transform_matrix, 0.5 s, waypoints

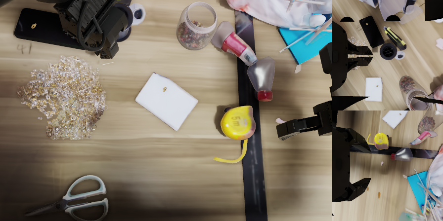R 292 -420 71, -2 1 -100, 9 -100 -1, 100. L 478 4 57, 2 -1 -100, -58 -82 -1, 7. Camera 155 -5 861, 23 -15 -96, -3 -99 14
right matrix: 0.996 0.091 -0.016 0.292 0.091 -0.996 0.005 -0.420 -0.015 -0.006 -1.000 0.071; gripper: 0.100
left matrix: 0.815 -0.579 0.024 0.478 -0.579 -0.815 -0.010 0.004 0.025 -0.006 -1.000 0.057; gripper: 0.007

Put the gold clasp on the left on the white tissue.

right matrix: 0.996 0.092 -0.016 0.292 0.092 -0.996 0.006 -0.420 -0.016 -0.007 -1.000 0.070
left matrix: 0.860 -0.509 0.045 0.410 -0.508 -0.861 -0.025 -0.095 0.051 -0.002 -0.999 0.057; gripper: 0.002
